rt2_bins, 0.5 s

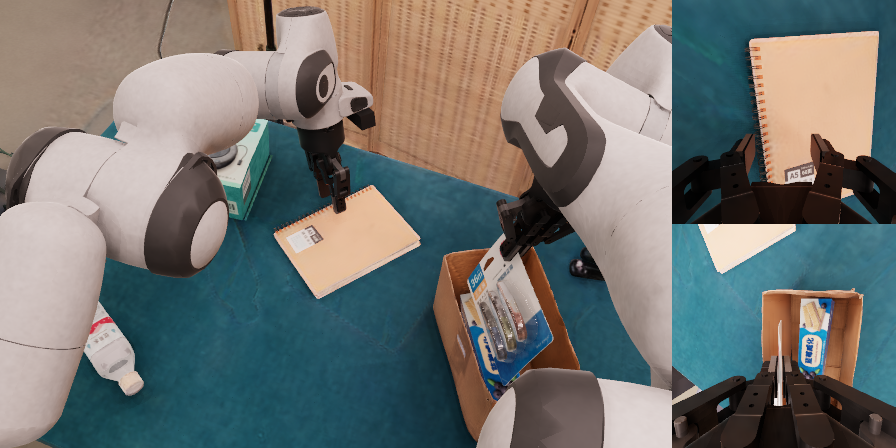R 574 -108 251, -19 26 -95, 54 -78 -32, 4. L 702 212 48, -20 -24 -95, -59 -75 31, 50. Camera -1 -119 1001, 55 25 -80, 42 -91 0

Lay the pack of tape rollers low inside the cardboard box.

0 128 128 88 128 128 128 254 128 128 128 128 128 128 105
